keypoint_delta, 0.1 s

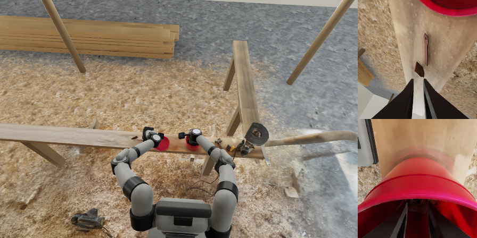R 133 1302 630, 1 100 0, 3 0 100, 25. L -213 1268 654, -40 86 30, -5 31 -95, 12. Camera 1357, 2 85 53, 100 -2 0

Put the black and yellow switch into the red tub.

R503449502500500495500501504 L500500500499501496500499504
